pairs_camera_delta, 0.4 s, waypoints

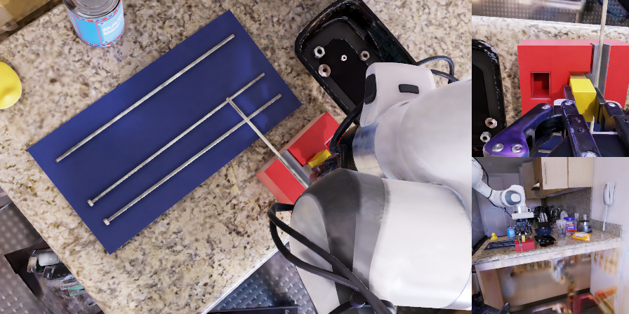R 127 12 650, -19 10 98, -72 66 -21, 23. Camera 708, 19 -11 -98

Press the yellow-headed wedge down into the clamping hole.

position x=-7 y=+7 z=+22 rotation rx=+1.1 ry=+1.4 rz=+0.0 grip=-23
